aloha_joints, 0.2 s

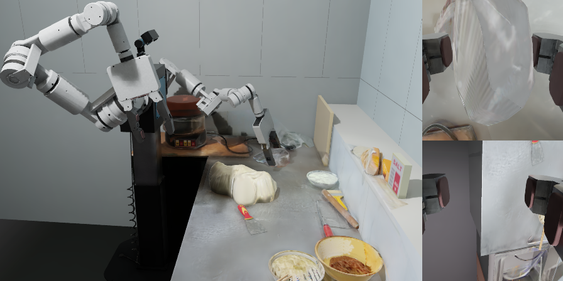R joints 127 59 80 100 -32 96 -95, 185 -506 420, 31 1 -95, 95 0 31, 101. L joints -146 -112 152 -57 -14 107 -37, 674 170 75, 34 29 -89, -33 -86 -40, 102. Camera 520 -1774 871, -10 93 -34, 99 10 0
[-2.546, -1.948, 2.653, -1.004, -0.246, 1.871, -0.642, 1.00, 2.209, 1.032, 1.402, 1.743, -0.562, 1.668, -1.657, 1.00]

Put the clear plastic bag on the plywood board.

[-2.542, -1.946, 2.654, -1.000, -0.244, 1.865, -0.642, 0.61, 2.209, 1.032, 1.402, 1.743, -0.562, 1.668, -1.657, 1.00]
